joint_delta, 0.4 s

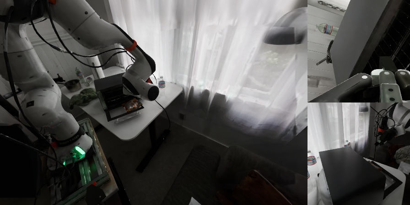R joints -6 4 -11 -145 66 97 98, 396 120 248, -1 95 -31, 36 -28 -89, 0. Camera 154 -578 657, 42 66 -62, 81 -58 -7

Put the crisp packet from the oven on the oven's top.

R531466527499421618388500
